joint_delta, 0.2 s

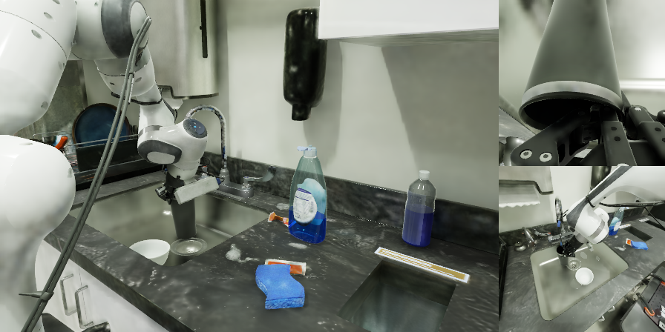R joints 25 40 3 -103 75 157 -119, 630 363 -6, 23 58 -78, -96 25 -10, 11. Camera -109 -453 407, 80 54 -27, 56 -83 0

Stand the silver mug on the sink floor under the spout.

R499499501498501500498533
